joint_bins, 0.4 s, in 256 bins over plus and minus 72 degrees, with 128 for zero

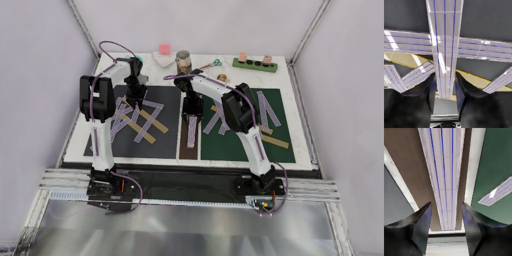R joints 39 130 107 -69 1 45, 299 -28 36, -2 -1 -100, -9 -100 1, 44. L joints -8 130 103 -64 0 1, 395 250 20, -1 0 -100, -16 -99 0, 27. Camera -199 -35 866, 49 1 -87, 1 -100 -1

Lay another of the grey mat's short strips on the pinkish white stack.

128 128 129 126 128 128 136 128 128 128 128 127 128 60
